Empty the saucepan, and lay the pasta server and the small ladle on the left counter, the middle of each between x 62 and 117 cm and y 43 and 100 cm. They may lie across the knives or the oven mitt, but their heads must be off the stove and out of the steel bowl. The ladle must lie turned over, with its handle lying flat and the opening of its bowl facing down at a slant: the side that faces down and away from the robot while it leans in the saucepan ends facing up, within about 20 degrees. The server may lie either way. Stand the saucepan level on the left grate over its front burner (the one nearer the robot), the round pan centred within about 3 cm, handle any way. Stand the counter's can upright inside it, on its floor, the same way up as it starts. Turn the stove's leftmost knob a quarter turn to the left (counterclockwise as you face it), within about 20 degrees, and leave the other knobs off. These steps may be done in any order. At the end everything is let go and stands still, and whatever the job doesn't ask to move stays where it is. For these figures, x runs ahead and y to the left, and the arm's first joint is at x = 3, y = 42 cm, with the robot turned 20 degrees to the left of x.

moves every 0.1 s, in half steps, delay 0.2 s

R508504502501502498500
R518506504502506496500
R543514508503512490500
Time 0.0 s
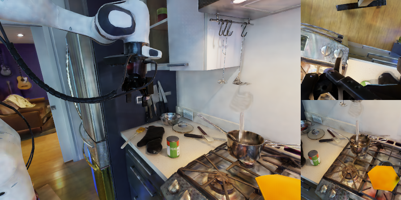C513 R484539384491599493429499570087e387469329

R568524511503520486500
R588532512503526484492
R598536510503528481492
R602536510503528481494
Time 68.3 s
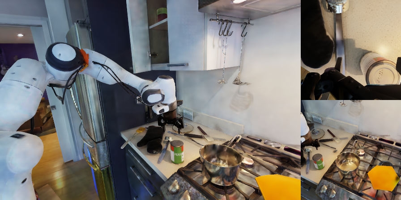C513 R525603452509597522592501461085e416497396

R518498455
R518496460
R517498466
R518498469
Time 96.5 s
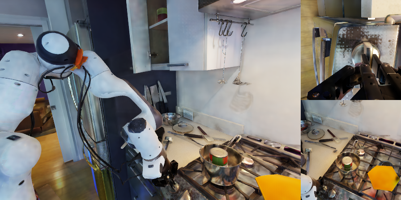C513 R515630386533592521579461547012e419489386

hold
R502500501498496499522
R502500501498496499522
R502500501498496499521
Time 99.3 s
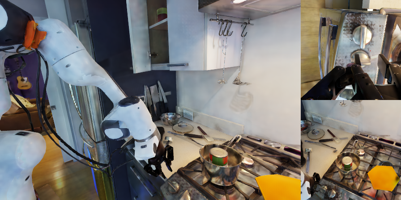C513 R509610378532593516577465553033e411472353

R491486522508502497500
R492490521506502496500
R491490518504502496500
R493492514
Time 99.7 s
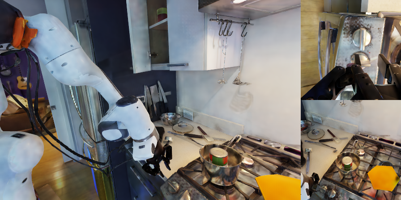C513 R508608379532593519577463551033e411471347

R493494510
R496498503
hold
hold
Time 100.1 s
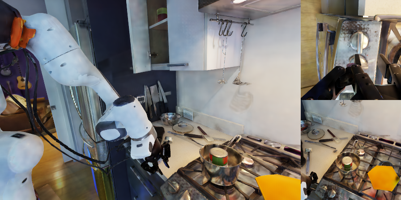C513 R507607381534592520577461550033e410471345

R502500496
R502502496
R502502496
R502502496
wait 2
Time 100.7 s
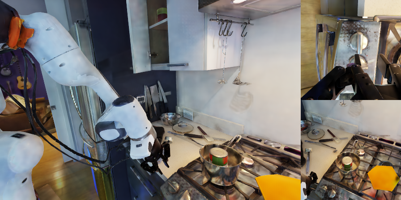C513 R507607381534592521577460550033e410471345

hold
hold
hold
hold
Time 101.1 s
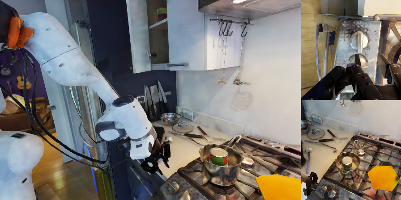C513 R507607381534592521577460550033e410471344

hold
hold
hold
hold
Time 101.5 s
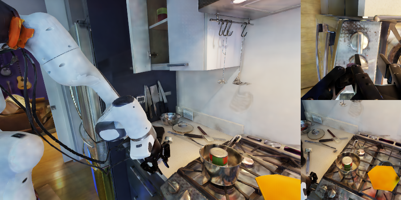C513 R507607381534592521577460550033e410471345

hold
hold
hold
hold
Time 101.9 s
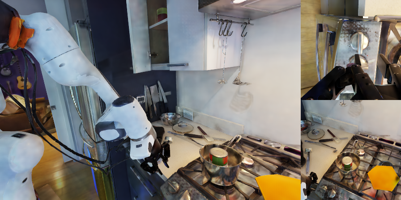C513 R507607381534592521577460550033e410471345

hold
hold
hold
hold
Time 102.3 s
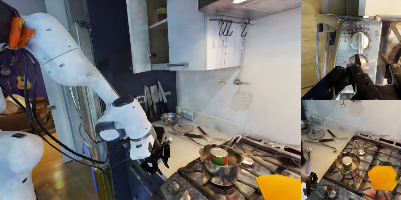C513 R507608381534592521577461550033e410471345

done
